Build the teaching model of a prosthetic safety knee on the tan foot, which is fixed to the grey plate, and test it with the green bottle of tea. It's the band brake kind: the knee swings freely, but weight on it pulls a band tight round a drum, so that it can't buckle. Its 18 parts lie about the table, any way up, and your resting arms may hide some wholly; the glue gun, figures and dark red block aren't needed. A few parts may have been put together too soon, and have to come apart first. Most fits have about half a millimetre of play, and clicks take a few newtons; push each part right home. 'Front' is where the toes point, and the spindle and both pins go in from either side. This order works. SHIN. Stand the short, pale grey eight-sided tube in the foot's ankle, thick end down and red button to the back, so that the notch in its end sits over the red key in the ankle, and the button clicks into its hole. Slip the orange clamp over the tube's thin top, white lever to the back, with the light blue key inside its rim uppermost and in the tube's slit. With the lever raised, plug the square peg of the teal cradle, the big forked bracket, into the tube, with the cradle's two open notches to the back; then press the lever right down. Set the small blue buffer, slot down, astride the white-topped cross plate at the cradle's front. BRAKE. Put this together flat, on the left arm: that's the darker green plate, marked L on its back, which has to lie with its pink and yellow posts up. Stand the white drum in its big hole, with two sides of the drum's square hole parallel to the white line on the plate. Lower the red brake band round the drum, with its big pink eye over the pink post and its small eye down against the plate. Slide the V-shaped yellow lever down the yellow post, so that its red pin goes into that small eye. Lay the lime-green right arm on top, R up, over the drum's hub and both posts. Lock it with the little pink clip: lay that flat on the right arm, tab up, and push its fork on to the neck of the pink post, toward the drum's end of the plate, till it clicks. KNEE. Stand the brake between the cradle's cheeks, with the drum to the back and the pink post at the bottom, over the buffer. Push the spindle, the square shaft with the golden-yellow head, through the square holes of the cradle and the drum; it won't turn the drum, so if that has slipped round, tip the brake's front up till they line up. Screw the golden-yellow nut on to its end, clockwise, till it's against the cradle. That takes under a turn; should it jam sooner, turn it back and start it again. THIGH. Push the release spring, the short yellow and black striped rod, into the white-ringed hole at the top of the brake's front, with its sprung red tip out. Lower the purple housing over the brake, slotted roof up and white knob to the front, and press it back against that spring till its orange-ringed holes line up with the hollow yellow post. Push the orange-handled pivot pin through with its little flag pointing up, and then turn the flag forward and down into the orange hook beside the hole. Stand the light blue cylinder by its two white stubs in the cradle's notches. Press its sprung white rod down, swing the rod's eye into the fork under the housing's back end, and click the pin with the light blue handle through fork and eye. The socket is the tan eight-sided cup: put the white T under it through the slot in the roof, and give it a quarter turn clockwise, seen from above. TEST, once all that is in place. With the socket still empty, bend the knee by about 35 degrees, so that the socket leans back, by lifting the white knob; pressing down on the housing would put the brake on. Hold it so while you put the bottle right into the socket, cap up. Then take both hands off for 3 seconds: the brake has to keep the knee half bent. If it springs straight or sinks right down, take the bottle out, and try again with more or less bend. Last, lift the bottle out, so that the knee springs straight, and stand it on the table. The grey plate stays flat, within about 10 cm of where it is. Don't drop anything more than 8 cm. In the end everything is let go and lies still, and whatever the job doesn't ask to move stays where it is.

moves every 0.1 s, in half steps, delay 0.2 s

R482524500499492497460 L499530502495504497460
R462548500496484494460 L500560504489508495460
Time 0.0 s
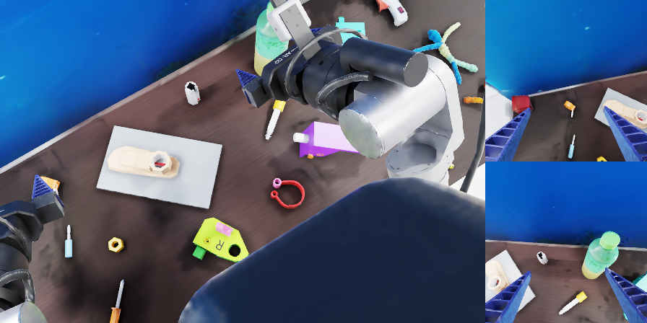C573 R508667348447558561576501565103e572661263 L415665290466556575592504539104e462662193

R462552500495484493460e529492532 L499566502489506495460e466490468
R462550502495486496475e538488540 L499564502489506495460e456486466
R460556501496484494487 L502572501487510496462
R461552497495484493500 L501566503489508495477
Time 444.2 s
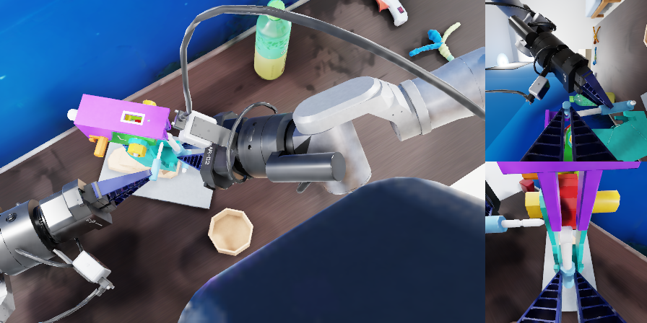C573 R474688312420559514517499599017e588617315 L469667296591498542502600500010e435648209

R501498503
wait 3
R501506503
R502510501
R503514499
R500514496
R502516496
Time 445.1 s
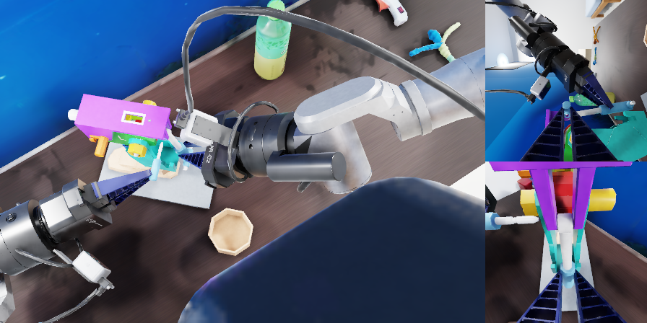C573 R475689313420559515518498598017e589617314 L469667296591498542502600500011e435648209

R502516496
R502512496
R500506496
R500504496
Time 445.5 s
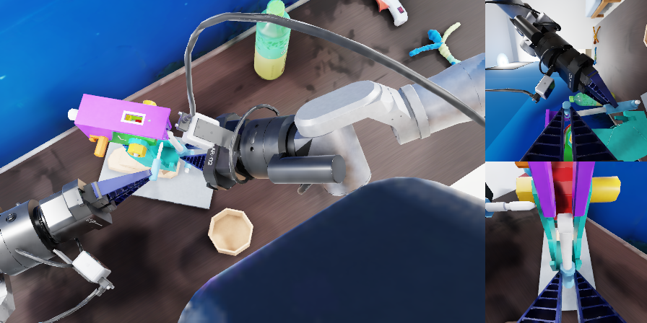C573 R475691313420559515518498598017e589619314 L469667296591498542502600500011e435648209

R500504496
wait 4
R500498500498500499490
R498492499 L499500502
R497488501
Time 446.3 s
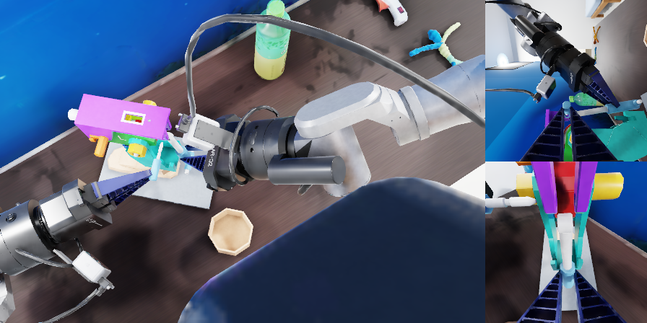C573 R475692312420558515518499598017e589619313 L469667296591498542502600500011e435648209

R499490502
R500490504
R499488502
R499486502
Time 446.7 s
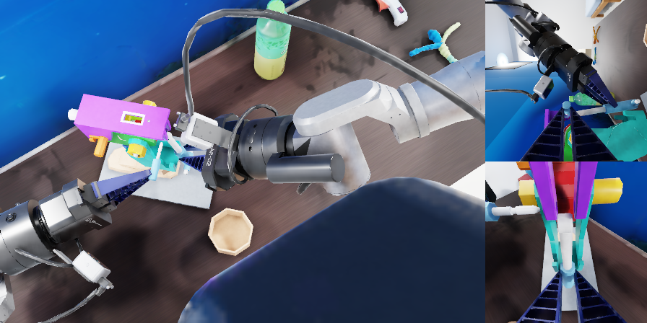C573 R475690312420559514518500598018e588618314 L469667296591498542502600500011e435648210

R499488502
R500492504
R500496504
R501498503
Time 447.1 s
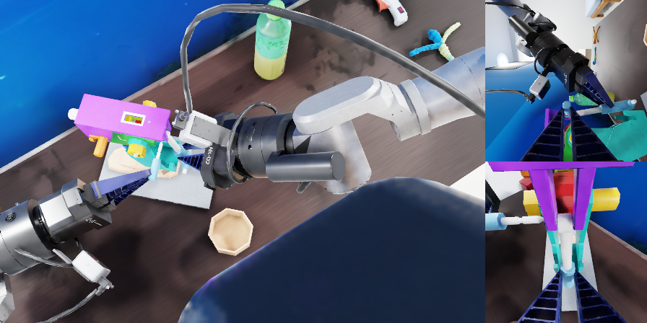C573 R474688312420559514517500598018e588617315 L469667296591498542502600500011e435647210

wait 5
R501496503 L501500503499504497490
R501494503501502498490 L502500505
R499496502 L505498509
L505500509
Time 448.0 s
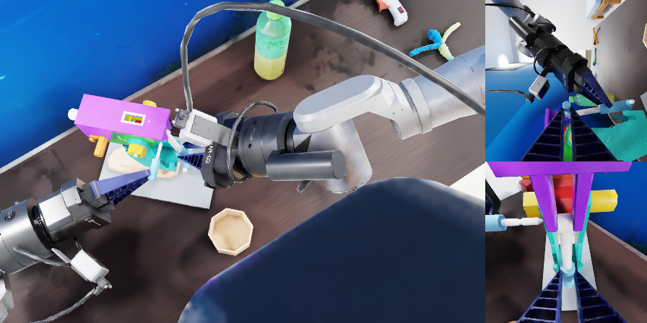C573 R475688312421559515518500598018e588617315 L469667297591498541503600500010e435647211

L504500511
L502500510
L502502510
L504500511
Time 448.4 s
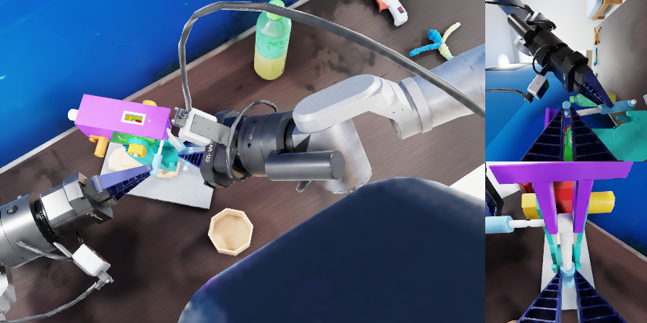C573 R475687313421560515518499598018e588616315 L470667298591497541503600500011e435646213

L504500511
L504500511
L503500512
L503500512e495488520
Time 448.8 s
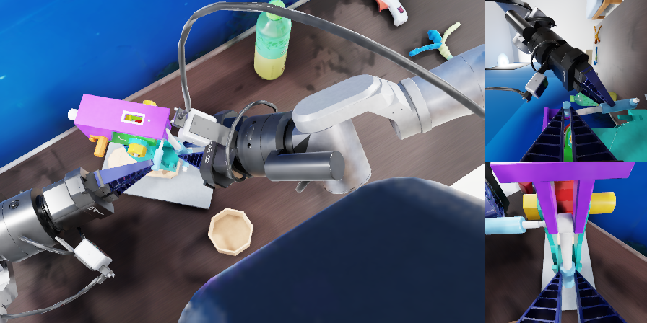C573 R475687312421559515518499598018e588616315 L470667300591497541503600500010e435646216

L503500512
L502502510
L503500512
L503500512
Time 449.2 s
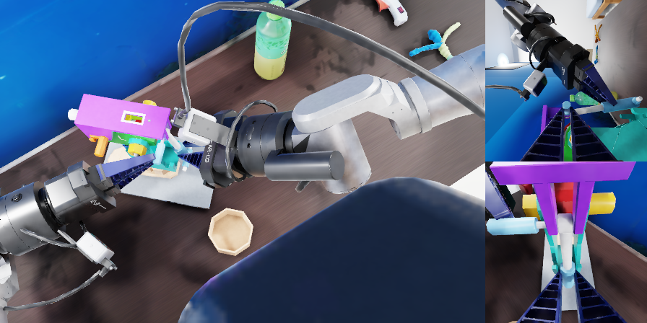C573 R475687312421559515518499598018e588616315 L471667303591497541503600500010e435644218

L501500507
hold
hold
hold
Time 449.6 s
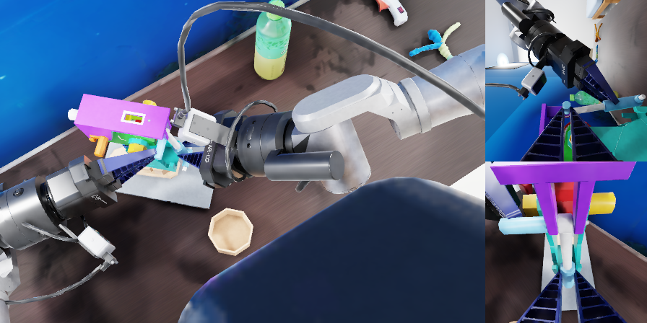C573 R475687312421559515518499598018e588616315 L471667304591497541503600500010e435643220

R499500502 L501500503
R497500501 L502500505
L503500504
hold
hold
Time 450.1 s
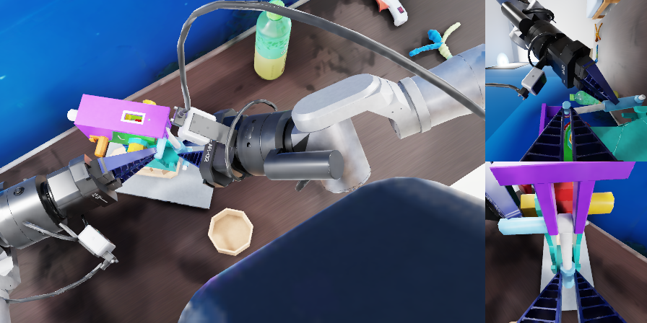C573 R475687313421560516519499598018e588616315 L471667305591497541503600500011e435643221

hold
L502500501500502500514
L503500499500502500509
L503500499500500500506
hold
L496502498
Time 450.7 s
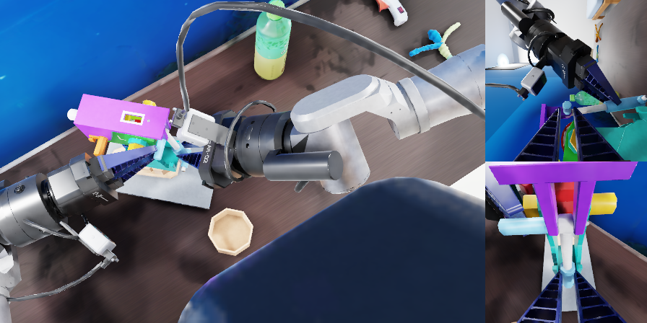C573 R474687312421559515518499598017e588616315 L471667305591497540503600500020e436643222

L496502498
hold
hold
hold
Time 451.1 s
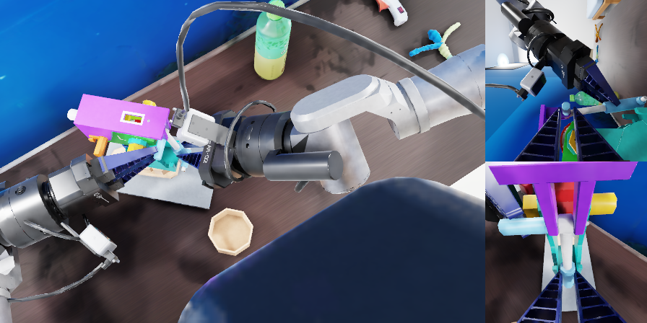C573 R474687312421559515518499598017e588616315 L471667305591497540503600500019e435643221

R499488502 L484500488500498500500
R497478501497498501490 L469500476500496500500
R496480503 L474498481
R496478503 L487494489502482496500
R496474503 L491490491504470495500
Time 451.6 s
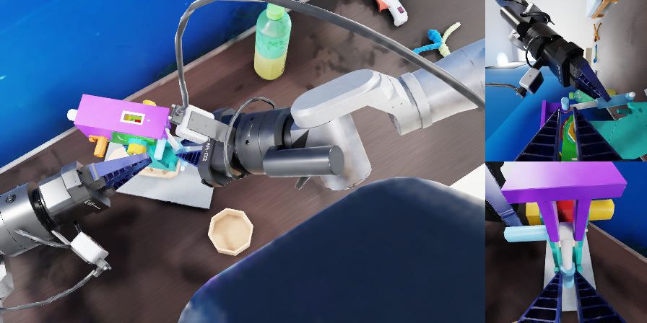C573 R474685312421560514518501598017e588614316 L468667302591498542503600500019e434644217

R496480503504500502490 L495496487504478497500
R492484503505500513490 L495490491504476497500
R488486503504500524490 L492488494504468495500
R493494501501502516490 L496494489502478496500
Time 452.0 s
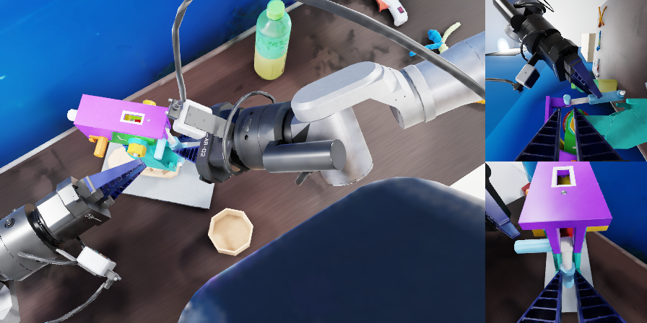C573 R473681313419558514517500599017e588613316 L466666301583495556505600502019e436650203

R495500502499502511490 L497492492504480497500
R492498503503500512490 L495490496504474495500
R495502502501502512490 L497496492503474495500
R495502502501502512490 L497492492504474497500
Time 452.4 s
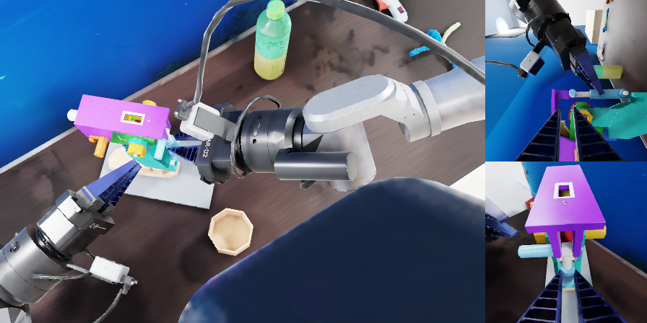C573 R472680313414549515517500599018e592618313 L465665300573493568506600505019e440653192

R492500503503500512490 L495490493504472497500
R495502502501500512490 L495492493503476495500
R497500501499502506490 L497494496502486496500
hold
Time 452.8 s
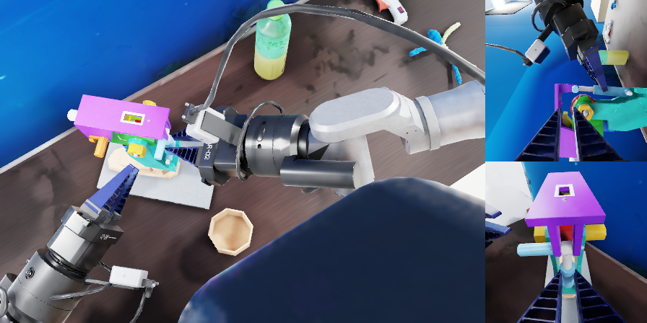C573 R470680313410540516517499599018e595625308 L464664298557489582507599508019e450657180

R497496501
hold
hold
hold
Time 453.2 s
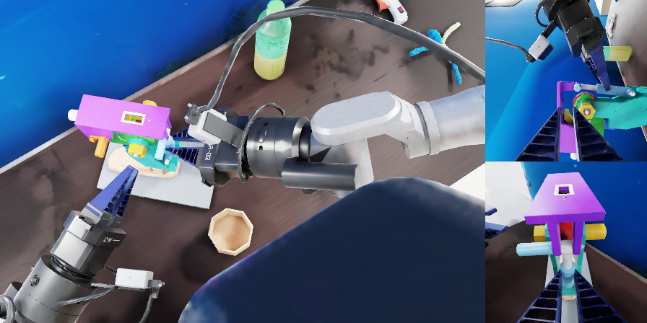C573 R470680313409539516518500598018e596627307 L463663298553488584508599509019e452657178

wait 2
R499504502
R499510502500498500490
R500514500
R500514500
R500510500
R500510500
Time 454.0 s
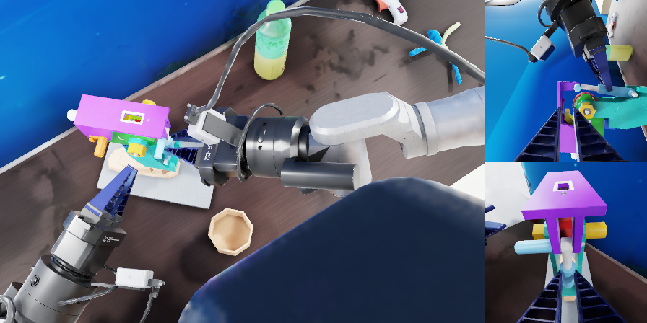C573 R470681313409538516517500599018e595627307 L463663298553488584508599509019e453657178

R500512500
R502510501
R500500500
hold
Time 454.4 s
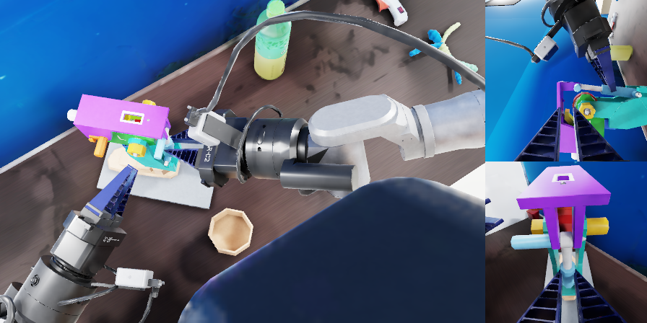C573 R470683313409538516517500599018e595628306 L463663298553488584508599509019e453657178

hold
hold
R502502501500500500514
R502504501500500500509
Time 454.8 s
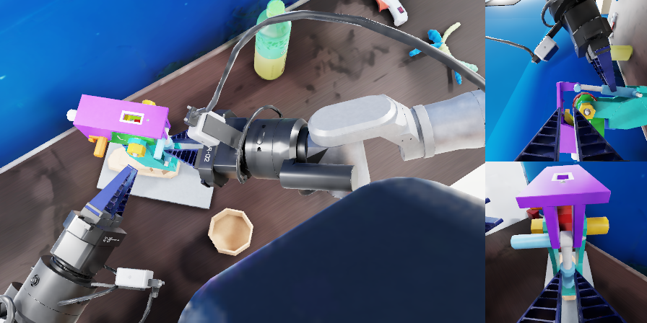C573 R469683313409538516517501599018e595628306 L463663298553488584508599509019e453657178

R502504501500500500507
R504506500
R503506499
R503504499
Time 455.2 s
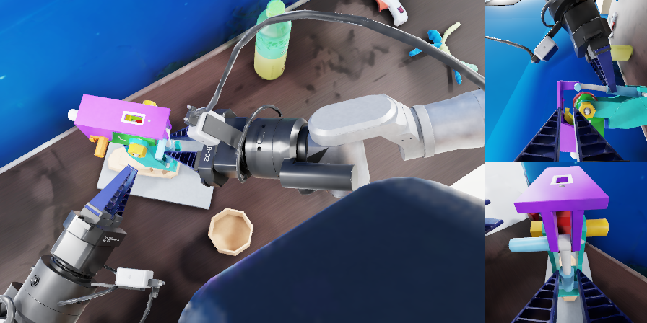C573 R469683313409538516517500599026e595628306 L463663298553488584508599509019e453657178

R503504499
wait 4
R521492497 L482500500503484499500
R544482492 L464498501504468497500
R551484487500496496500 L461498499504462495500
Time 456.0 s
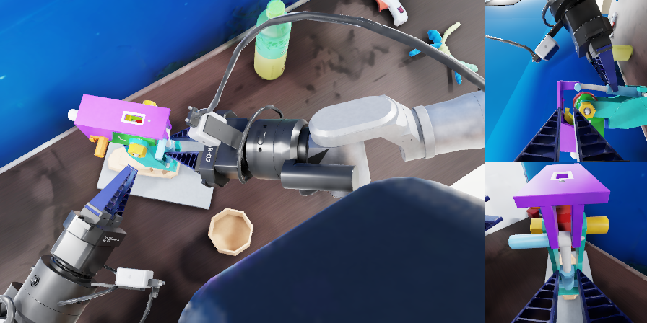C573 R470683313409538516517500599026e596628306 L463663298551488585508599510019e454657177

R545490480503490490500 L461494499505460494500
R535504473504482482540 L453498500505466494500
R529514467505478476540 L445500503504472495500
R524516469506476474540 L433504510501484498500e484500510
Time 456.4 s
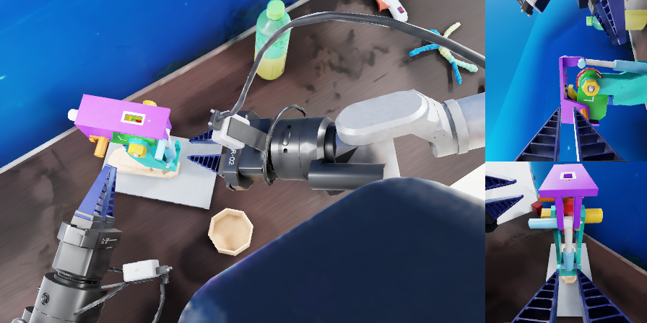C573 R480681310411543512512498599032e602620307 L454662298527483595507599515019e466659173

R525516472506478474537 L431510514499494497500e450498516
R518510480504484482525 L448508515
R519514478505482480511 L469512527500500500515
R525520470507476472500 L477516542502500501515
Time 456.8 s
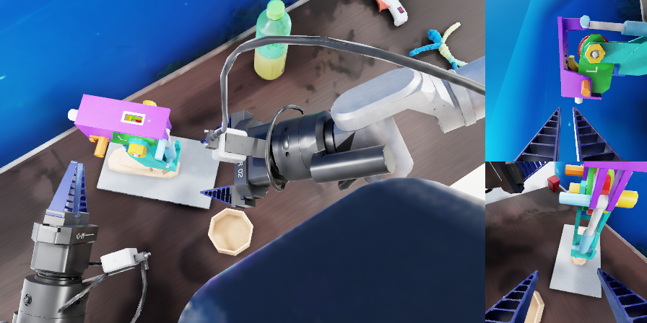C573 R485684304418558500496494600088e596606315 L442663300516482597507598517019e465660176

R526518468508474470500 L480518555500500500509
R526520468508474470500e442448519 L488518558e471502555
R528522469508474470500e442458514 L494510535
R526520468507474472500 L501506512
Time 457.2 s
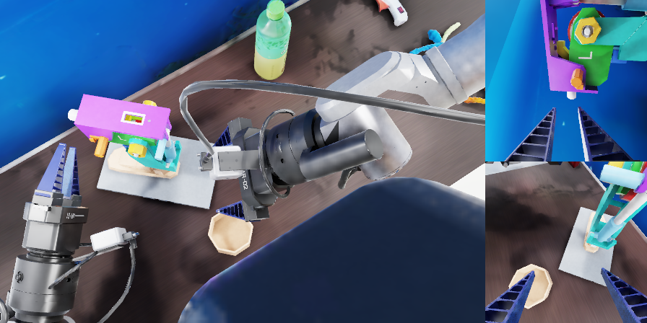C573 R489688299429570491481493598093e588596319 L437666307516482597507598517033e461661184

R528520469508474470500
R529520472508474470500
R526520475508476473500e448492502
R523520480507480477500e466514501 Le485496495
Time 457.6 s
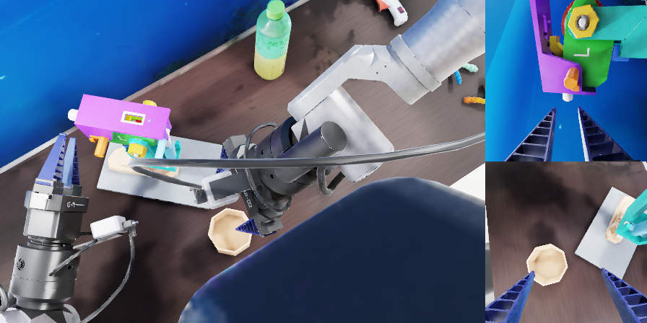C573 R495693290451585482459496591093e573587322 L436667312516482597507598517033e458661187

R514514480503488484500 Le483494494
R505514489503492490500
R502516492501496494500
R503516495503496495500e507540503
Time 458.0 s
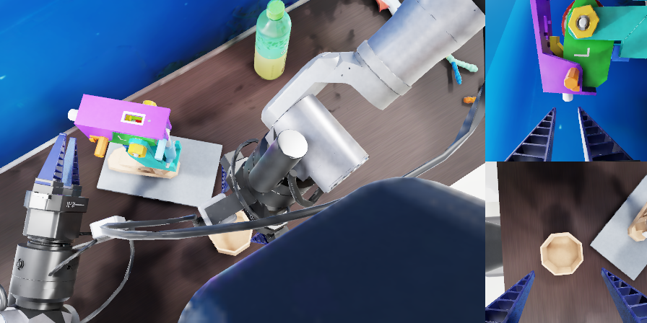C573 R499697286466592480447499585093e565587322 L437667312517482597507598517033e457660187

R504514495503498495500e516548503
R500510496499500497500
R499510497499498497500
R503512495
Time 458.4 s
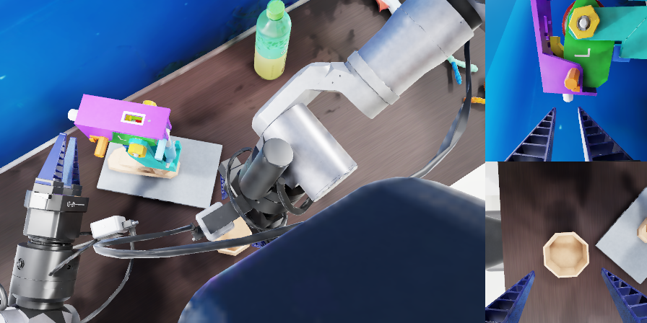C573 R500699285470593480445500583093e565592322 L437667312516482597507598517033e457660187

R503512495502498496500e507534499 Le487496496
R504508497e512530499 Le487496496
hold
hold
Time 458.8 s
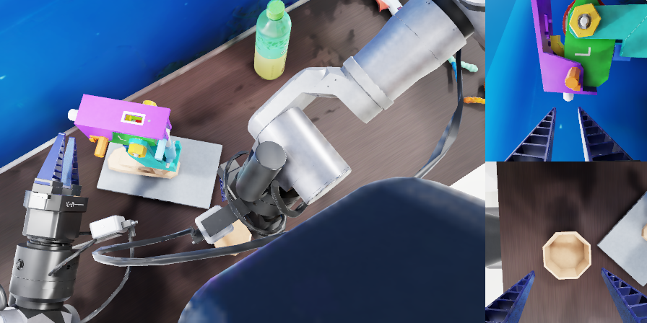C573 R500701284472594480443500582093e565595322 L436667312516482597507598517033e455660186

hold
hold
hold
hold
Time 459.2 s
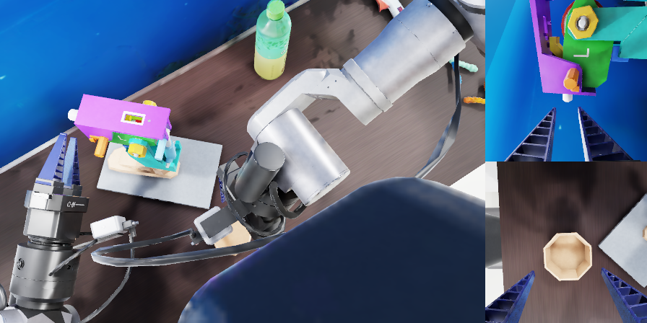C573 R500702284472594480443500582093e565597322 L437667312516482597507598517033e455660186

hold
R495516497
R489530495498500499500
R490534493
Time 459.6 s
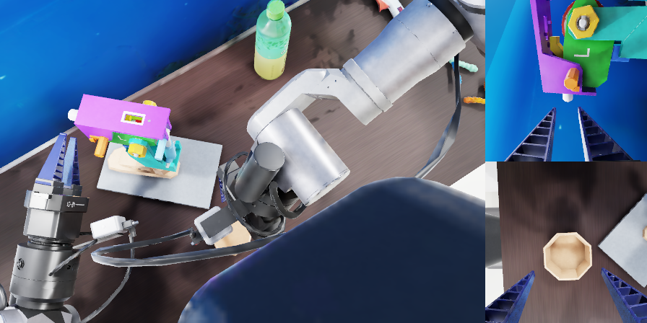C573 R500702284472594480443500582093e565598322 L437667312516482597507598517033e455659186

R494530495e498538495
R496526494e503538495
R498514495
R496510498
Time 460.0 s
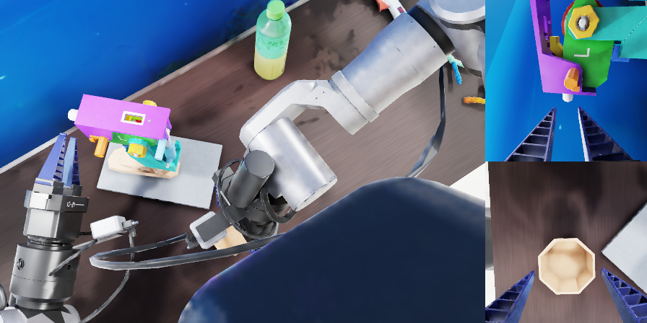C573 R498708283472594480443501582093e563603321 L437667312516482597507598517033e455659186

R496510498
R495512496
R495512496
R497514496e503520495
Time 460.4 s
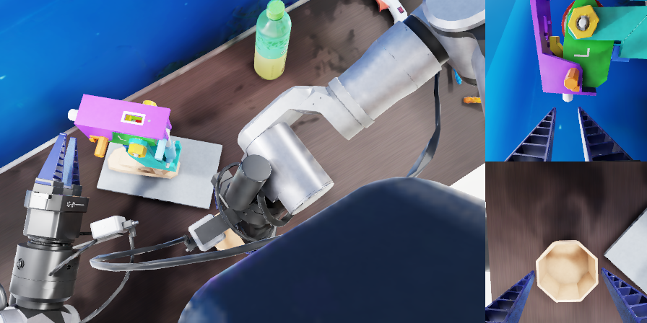C573 R497710282472594480443501582093e563606320 L436667312516482597507598517033e455659186

R499514497e504522495
R499508497
R498502499498500499460
R498500499498500499460
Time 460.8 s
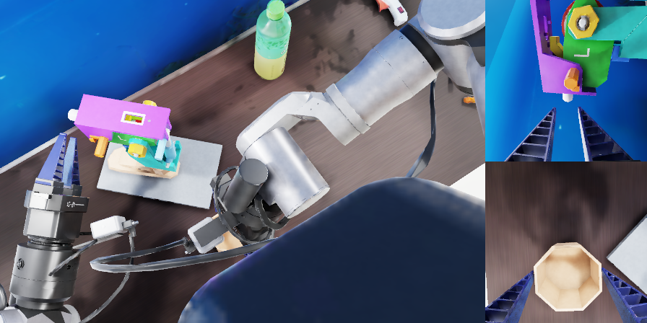C573 R497713282472594480443501582093e562609320 L436667312516482597507598517033e455659186

R498500499500500500460
R498498499500500500460
R498498499500500500460
R500500500500500500460
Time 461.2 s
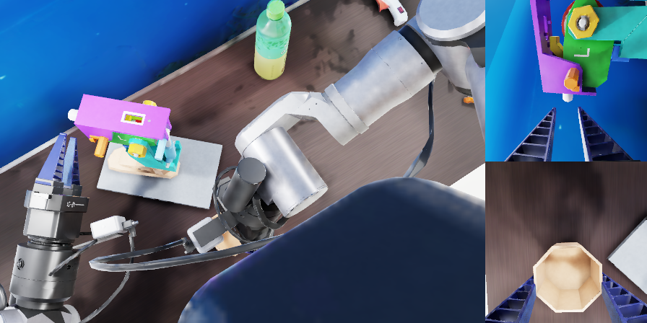C573 R496713282473594479443502582075e562610320 L436667312516482597507598517033e455659186

R500500500
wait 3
R500474500
R500450500
R492428507
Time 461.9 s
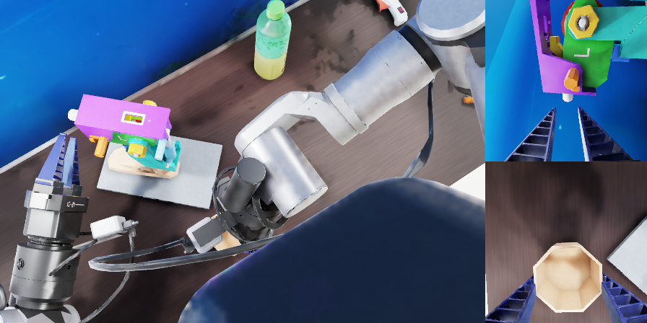C573 R496712281473594479443502582075e562609320 L436667312516482597507598517033e455659186

R489420510
R477406520
R472396526
R467390533e505450503
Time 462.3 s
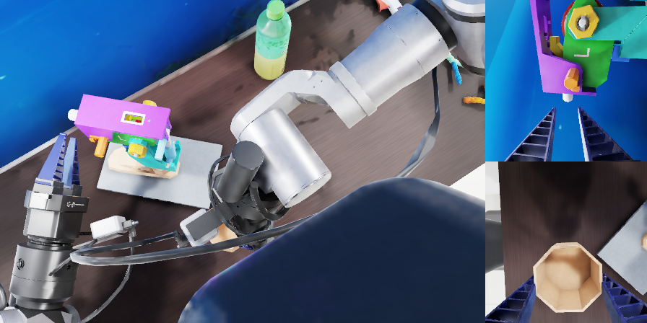C573 R495698282473594479443503582075e563600321 L436667312516482597507598517033e455659186

R467390531503500499490e503458499
R467388531
R464386534
R466388535
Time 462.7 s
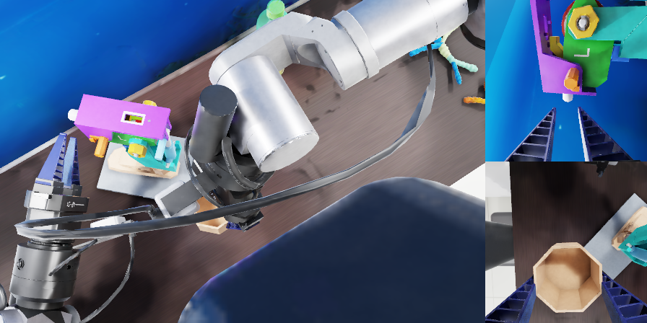C573 R491679287475594479443503582075e564591322 L436667312516482597507598517033e455659186

R467388533
R467388533502500501490e479470492
R466390535e473474492
R455422534
